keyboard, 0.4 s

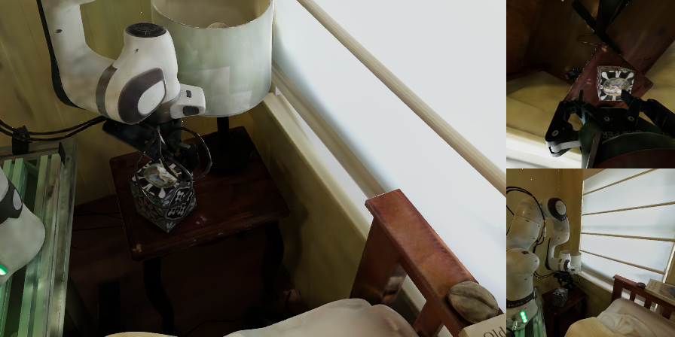R -181 753 718, 0 100 0, -82 0 58, 88. Camera 682, 0 72 69, 100 0 0

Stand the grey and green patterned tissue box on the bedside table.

> x1
